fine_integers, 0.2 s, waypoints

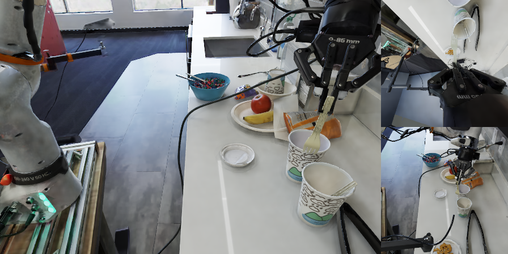R 561 -276 266, -42 -48 -77, 76 -65 -1, 9. Camera 292 -540 446, 17 82 -55, 97 -23 -4
56104,-27597,26596,24720,11461,-8992,899

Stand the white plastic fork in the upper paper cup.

57841,-28503,26938,24251,11320,-9556,7
